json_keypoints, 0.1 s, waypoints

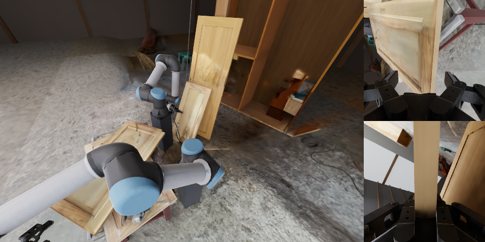R -269 -416 -141, -50 87 0, -76 -43 -49, 20. L 674 404 147, -38 -69 -62, 46 44 -77, 76. Camera 256 740 842, -31 -69 -66, -91 41 0
{"right": {"points": [-209.4, -520.3, -140.9, -253.9, -407.5, -131.3, -283.9, -424.6, -150.9]}, "left": {"points": [719.2, 487.1, 221.2, 696.4, 425.4, 109.9, 651.9, 383.2, 184.1]}}

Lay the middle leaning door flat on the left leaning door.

{"right": {"points": [-193.3, -546.3, -141.1, -245.3, -437.9, -136.1, -260.4, -446.5, -146.1]}, "left": {"points": [719.3, 486.7, 221.4, 697.2, 425.3, 109.7, 652.3, 382.5, 184.0]}}
